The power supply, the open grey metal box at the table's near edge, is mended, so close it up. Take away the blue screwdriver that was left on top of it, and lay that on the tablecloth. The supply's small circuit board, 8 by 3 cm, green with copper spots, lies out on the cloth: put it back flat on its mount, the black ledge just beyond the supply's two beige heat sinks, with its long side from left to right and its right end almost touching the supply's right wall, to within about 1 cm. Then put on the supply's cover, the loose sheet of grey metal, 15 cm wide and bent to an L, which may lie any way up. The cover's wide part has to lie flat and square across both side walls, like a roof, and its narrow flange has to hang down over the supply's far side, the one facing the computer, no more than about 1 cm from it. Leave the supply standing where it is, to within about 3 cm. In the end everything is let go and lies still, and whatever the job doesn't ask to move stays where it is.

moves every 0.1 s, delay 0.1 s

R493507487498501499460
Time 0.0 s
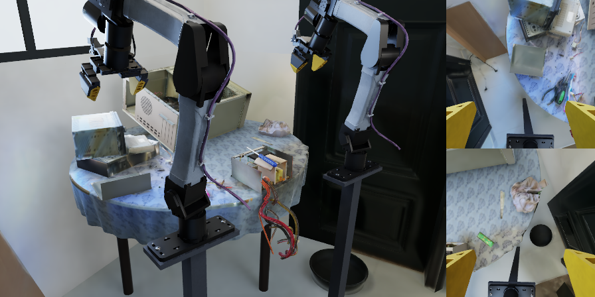C521 R573547576472589535578500563093 L433545468472589536577498564093

R486515474497502498460
R476525453495504496468
R471527439495507496488
R470528435495511496494
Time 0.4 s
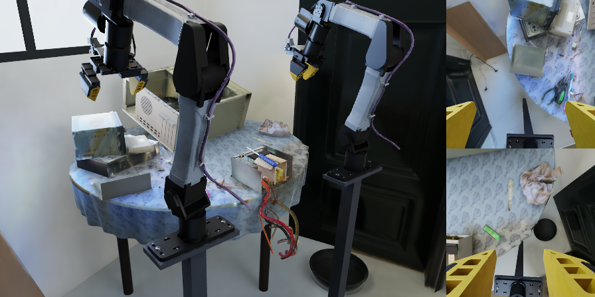C521 R565555562475593526574501567042 L433545468472589536577498564093

R472531437495515496500
R472533440495518495500
R471534441495520495500
R469535441495520495500
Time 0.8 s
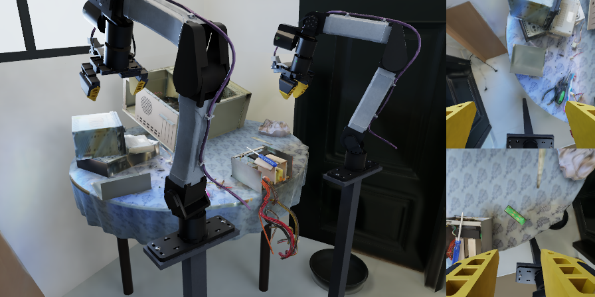C521 R554566537482597518576502565042 L433545468472589536577498564093

R467538441494520494500
R466538440494519494500
R465538439494518495500
R468534442494517496500
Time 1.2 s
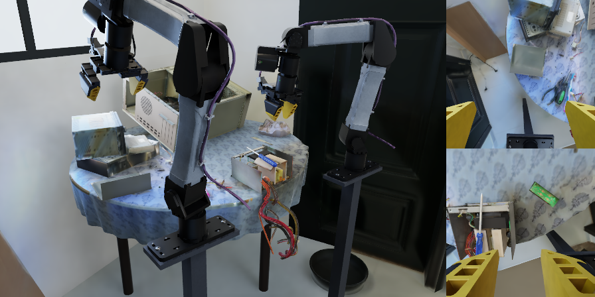C521 R542580516493599513582498557042 L433545468472589536577498564093

R470529445493515497500
R476518456493513499500
R480509465494510501500
R489501479495507501500
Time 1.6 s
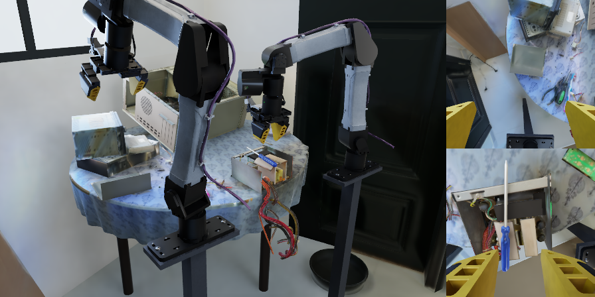C521 R534590502497600509587498549042 L433545468472589536577498564093

R495497488497505500500
R499496493498503499500
R500496495
R501497495
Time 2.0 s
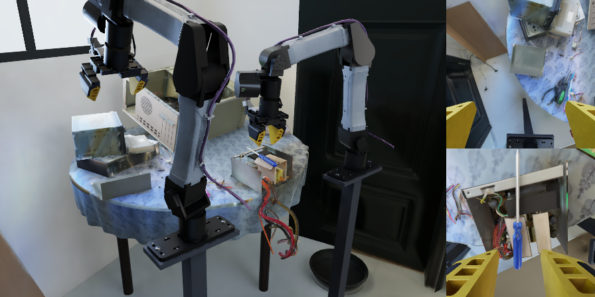C521 R532590500496600508589500546042 L433545468472589536577498564093

R501497495
R503498496
R505499497
R506500500
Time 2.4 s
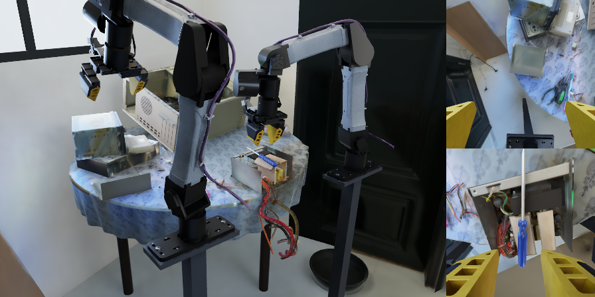C521 R531589499495600506589502545042 L433545468472589536577498564093

R506500501
R505500501
R504500501
R502500501
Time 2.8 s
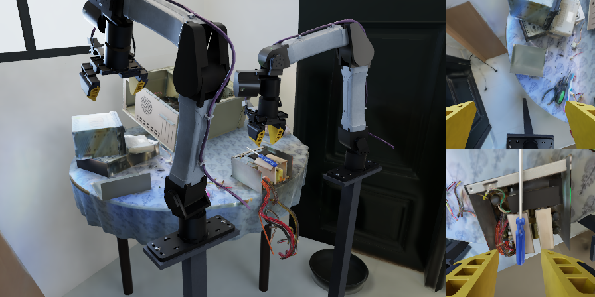C521 R532589499497600506589500545042 L433545468472589536577498564093

hold
hold
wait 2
R501507496497500499500
R502515492494501498500
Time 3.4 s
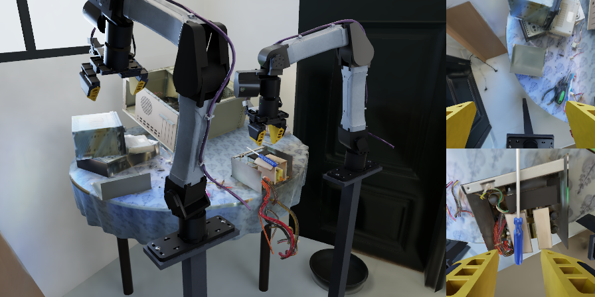C521 R533589499498600506589499545042 L433545468472589536577498564093

R502523492494502497500
R502531493495502498500
R499531496496501500500
R496528497497501502500
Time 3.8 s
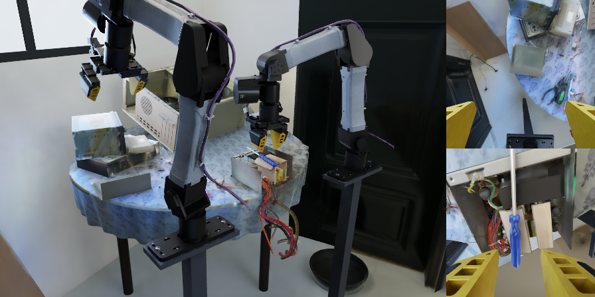C521 R535596497503600503590496544042 L433545468472589536577498564093

R493521498498501503500
R493517499498501503500
R494513499499501503500
R496510500
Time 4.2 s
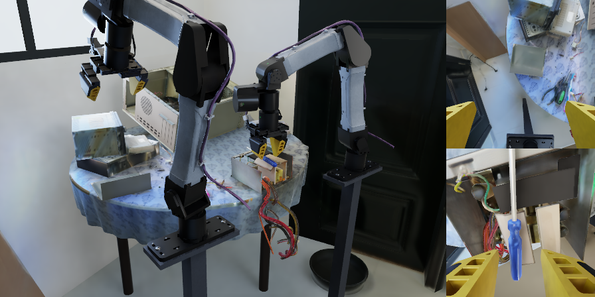C521 R534599496502600502590497544042 L433545468472589536577498564093

R497509500
R498509501
R499509501
R498506501
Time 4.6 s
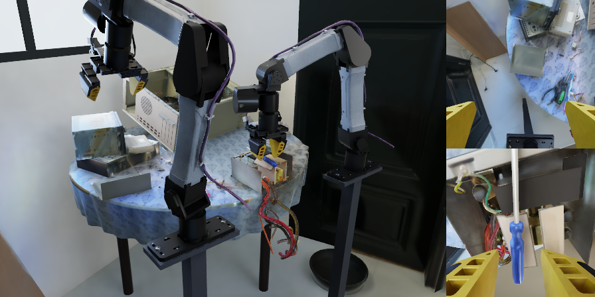C521 R534601496502600501590498544042 L433545468472589536577498564093

R497503500
R497501500
hold
hold
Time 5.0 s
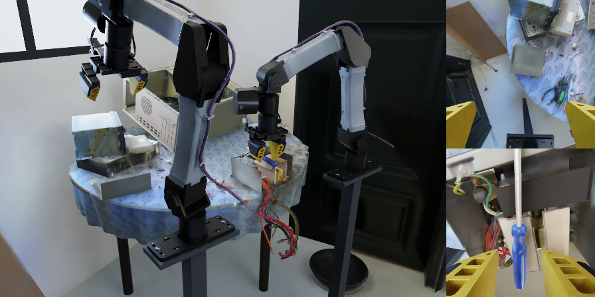C521 R533601496500600501590500544042 L433545468472589536577498564093

hold
hold
R501500501500500499460
R501500501500500499460
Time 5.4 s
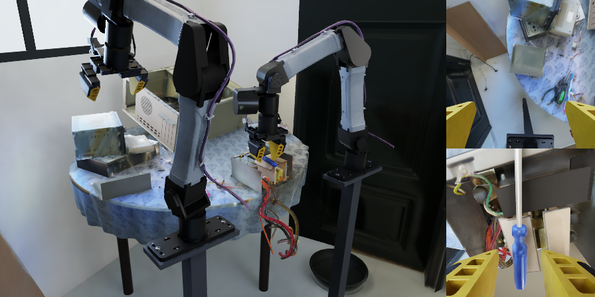C521 R533602496500600501590500544018 L433545468472589536577498564093

R501500500500500499482
R502500500500499500487
R501500500500500500487
R501500500500500499487
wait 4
R501487501
R501474502500499500490
R491468519500488499490
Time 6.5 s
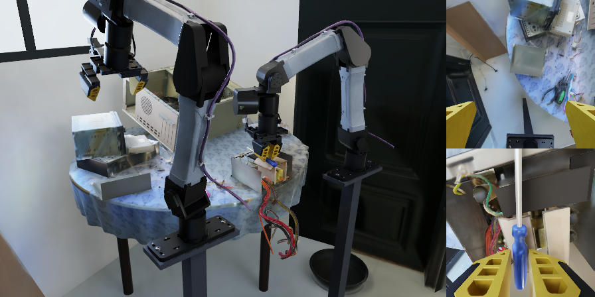C521 R534601496501600501590499544014 L433545468472589536577498564093

R481466536499477500490
R475476554500467500490
R476488561500459498490
R477495560501453497490
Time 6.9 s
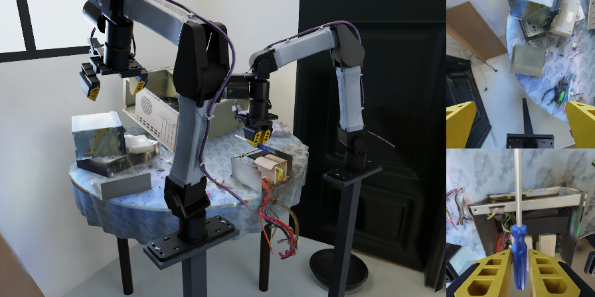C521 R525594510500600500580500560014 L433545468472589536577498564093

R474496559500450498490
R472498558500450500490
R472501558500451500490
R475515554500458500490
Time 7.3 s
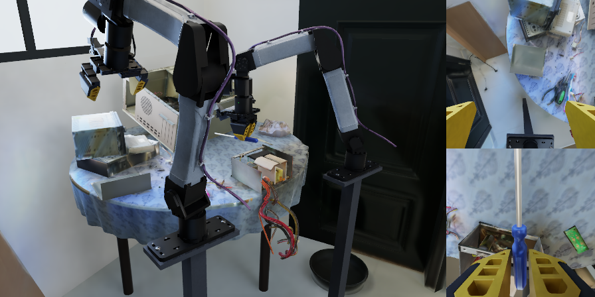C521 R515596530503600499550499587014 L433545468472589536577498564093

R477527549500465500490
R482540539501475500490
R478546534501483503490
R477537524503489506490
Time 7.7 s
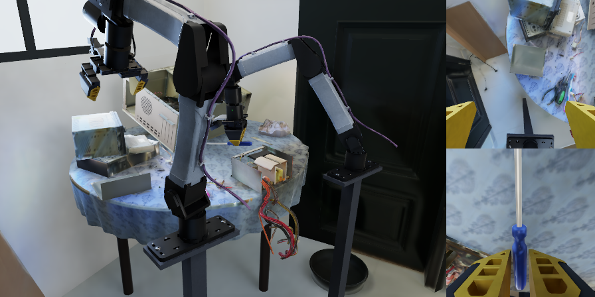C521 R513610543509599497527501596014 L433545468472589536577498564093

R480529517503493507490
R485517511503495507490
R489511508503496506490
R491507507503497505490
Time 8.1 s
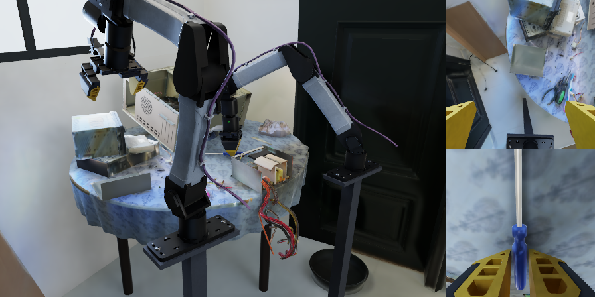C521 R510617545506600497522501597014 L433545468472589536577498564093

R493504507503498504490
R493502507503499503490
R494501507502499503490
R495501506502499502490
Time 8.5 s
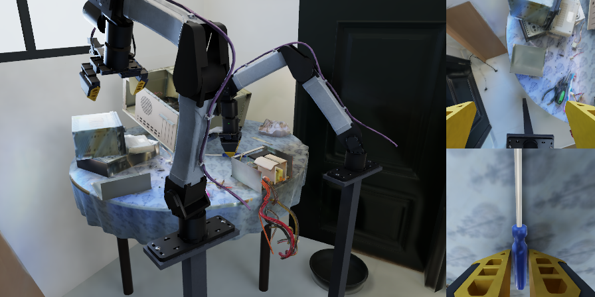C521 R509618545505600498522501598014 L433545468472589536577498564093

R495500506502499502490
R495500506502499502490
R496500505
R496499504
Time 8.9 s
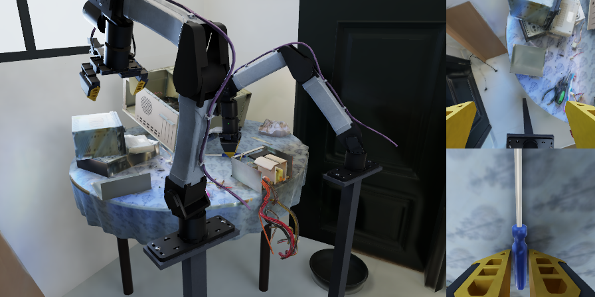C521 R509618546505600498521501598014 L433546468472589536577498564093

R497499504
R497499503
R498499503
R498499503
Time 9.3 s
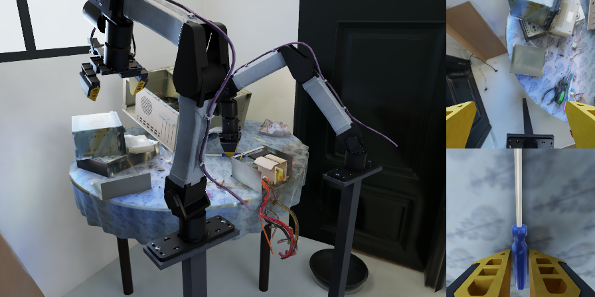C521 R508618546504600498521501598014 L433546468472589536577498564093

R499499502
hold
hold
R501499499500500500530
R501499499500500500530
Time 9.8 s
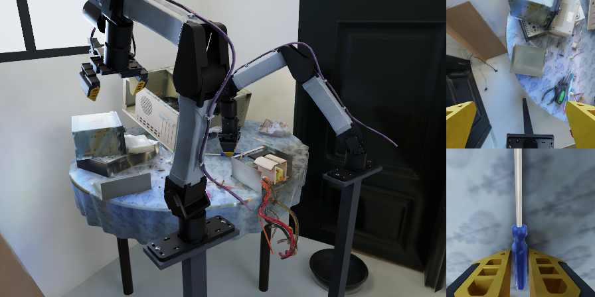C521 R508618547503600499521500598020 L433546468472589536577498564093

R501499499500500500523
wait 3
R501487499
R501475498
R518465497500497500500
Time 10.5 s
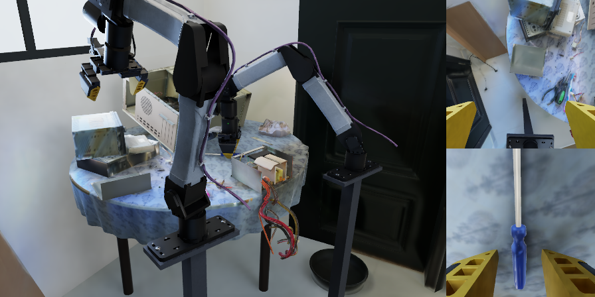C521 R507618547503600500521500598043 L433546468472589536577498564093

R536458495500494500500
R559464492500491500500
R571473492500490500500
R573485493500489501500
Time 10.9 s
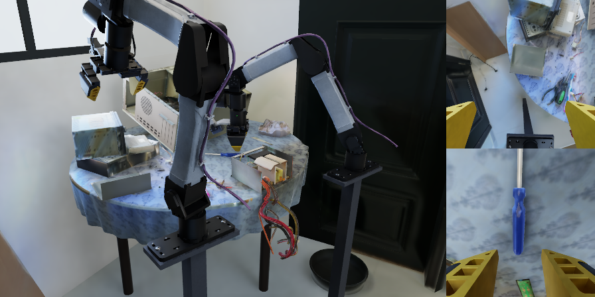C521 R522609545504600499515500599043 L433546468472589536577498564093

R565492496500488503500
R554495497501487504500
R546494498501488505500
R533494498502489506500
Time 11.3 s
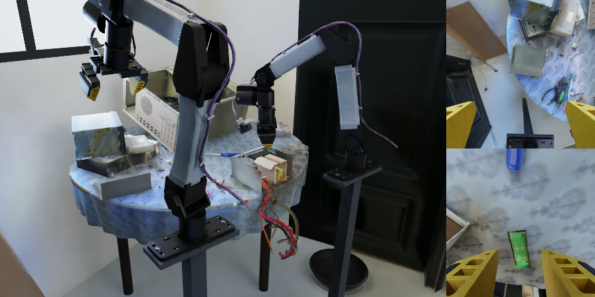C521 R543608544505600499506501600043 L433546468472589536577498564093

R525495499501491505500
R512495499501494504500
R505496500501496503500
R502497499501497503500
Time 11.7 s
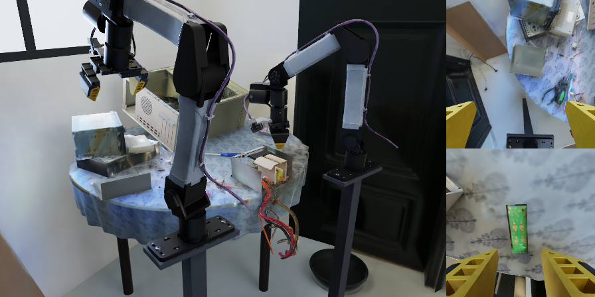C521 R549608544502600499500501600043 L433546468472589536577498564093

R502497499501498502500
R502497498
R502496499
R502496499
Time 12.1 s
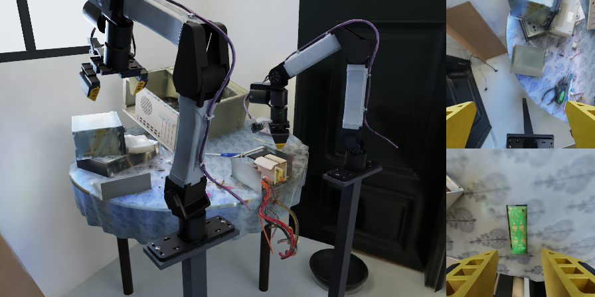C521 R549608544502600500499500600043 L433546468472589536577498564093

R501498499
hold
hold
hold
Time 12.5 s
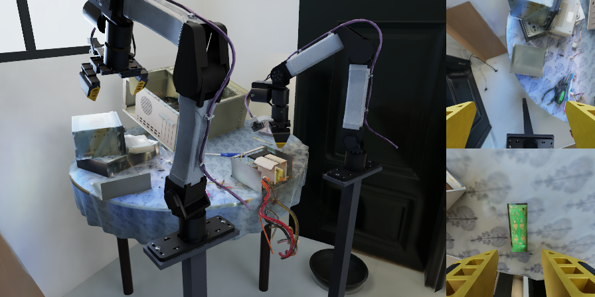C521 R550607543501600500498500600043 L433546468472589536577498564093

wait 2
R500509500
R500517500
R500521499500499500500
R498520500
R496518501
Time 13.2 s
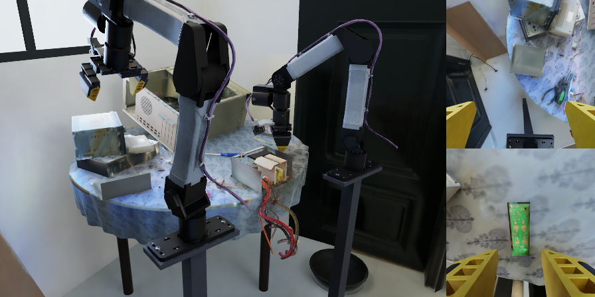C521 R551611543500600501498499600043 L433546468472589536577498564093

R496517502
R497517501
R498516500
R499516500
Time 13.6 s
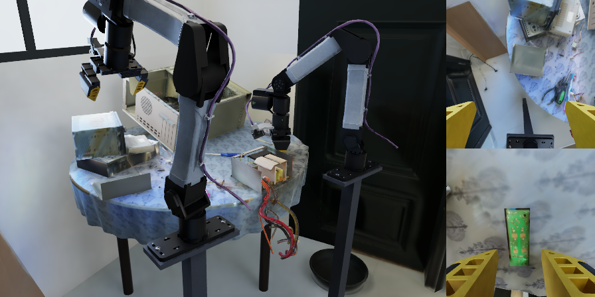C521 R550615543499600501498499600043 L433546468472589536577498564093

R499516500499499499500
R500513500
R499510500
R499507500
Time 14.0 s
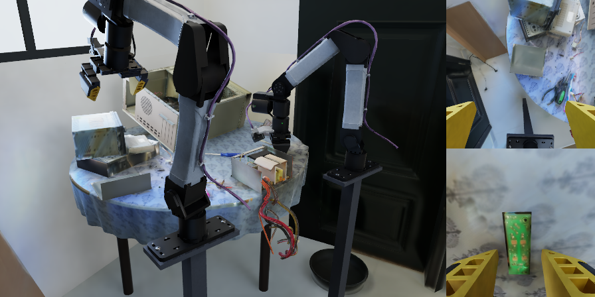C521 R550617543498600501497499600043 L433546468472589536577498564093

R500507499
R501507499
R501507499498500497500
R501505499
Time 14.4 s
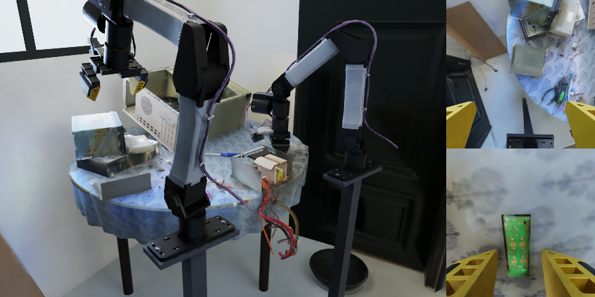C521 R550617544498600501497498600043 L433546468472589536577498564093

R501505499
R501505499
R501505498
R501505498
R501505499
R501505499
R501505499
R501505499
R501505499
R501504498498500498460
R501503498498500498460
R502502496497500498476
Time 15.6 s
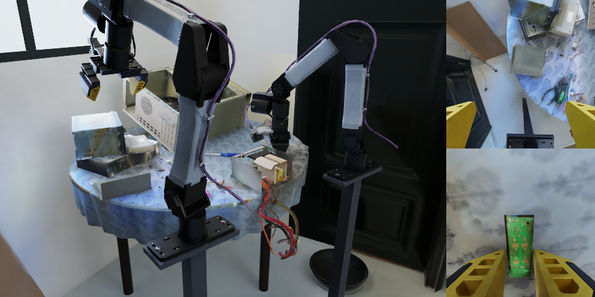C521 R549617544498600503497497600026 L433546468472589536577498564093

R502502496497500498475
R502502496497500498475
R502502496497500498490
R502490496497500498490
R502477496497500498490
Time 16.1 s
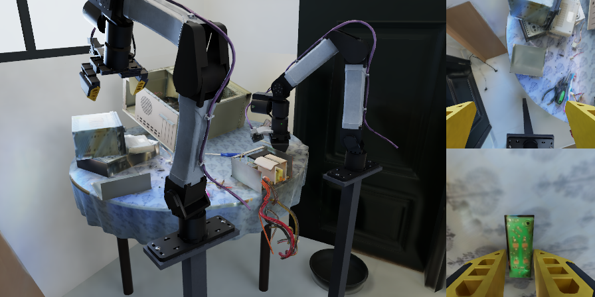C521 R549617544499600503497497600026 L433546468472589536577498564093

R502455496
R500435497
R496425488499496501490
R497423478499491501490
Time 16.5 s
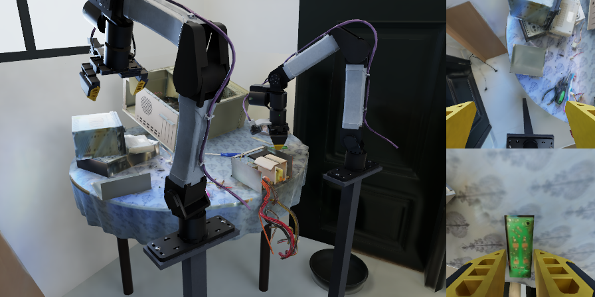C521 R547604546499600503497497600026 L433546468472589536577498564093

R492447458498482499490
R488471443497474497490
R483491436497469496490
R478500437497468497490
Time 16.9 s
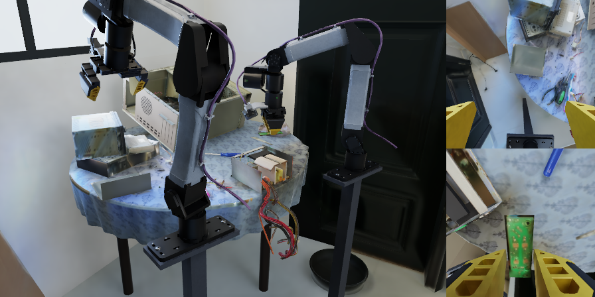C521 R541593533498600503476497597026 L433546468472589536577498564093

R475503445498471499490
R475503451498474501490
R477499463498480503490
R478496472498485505490
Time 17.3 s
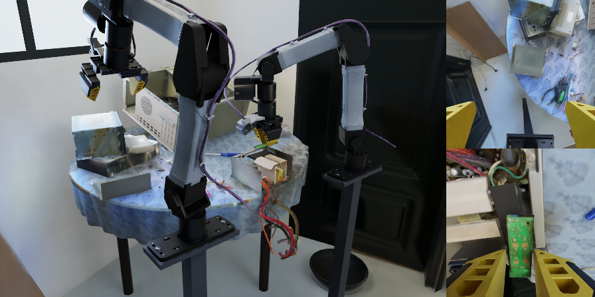C521 R535597515504600502444501583026 L433546468472589536577498564093

R483494483497491505490
R487492490497495505490
R489491493497498505490
R490491493497499505490
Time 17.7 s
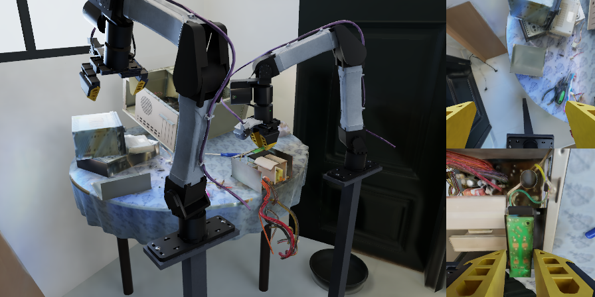C521 R534598512504600502439501579026 L433546468472589536577498564093

R490491493498499505490
R491491494497499505490
R492492494498499504490
R495495496498500503490
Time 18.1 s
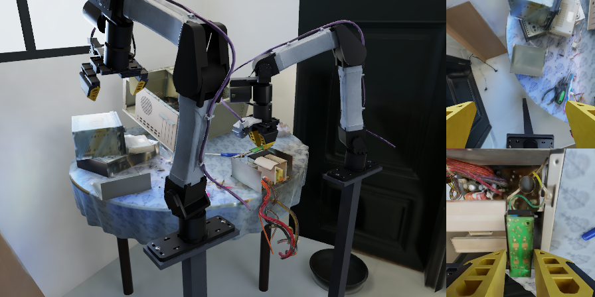C521 R532597511501600501438500579026 L433546468472589536577498564093

R498496497
R499498499
R500498500
hold
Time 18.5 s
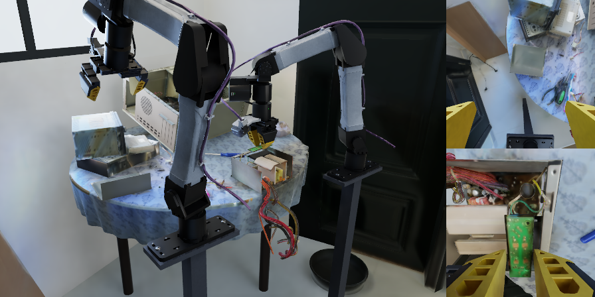C521 R531596511500600500438500579026 L433546468472589536577498564093

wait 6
R501504501
R501508501
R502512502
R505515502
R506516502
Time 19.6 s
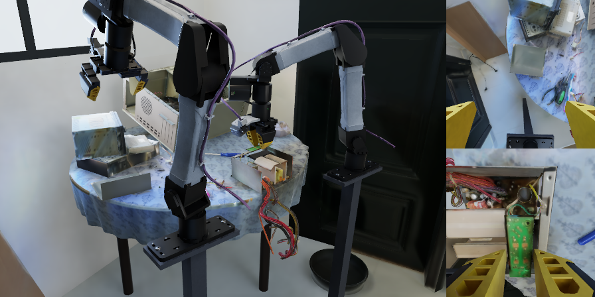C521 R530597510498600500438499579026 L433546468472589536577498564093

R505516503
R505516503
R505514503
R505512503501500497490
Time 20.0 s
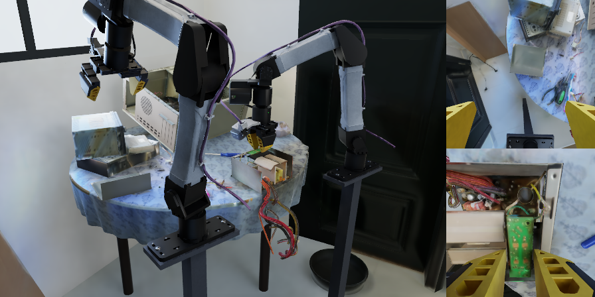C521 R530600510497600499438499579026 L433546468472589536577498564093

R505510503501500497490
R506509503501500497490
R506509503501500496490
R507509503501500496490
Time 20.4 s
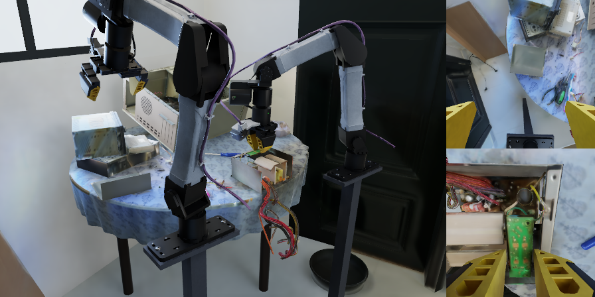C521 R530600510497600499438498579026 L433546468472589536577498564093

R506509503501500496490
R505508503501500497490
R503506503
R501504502
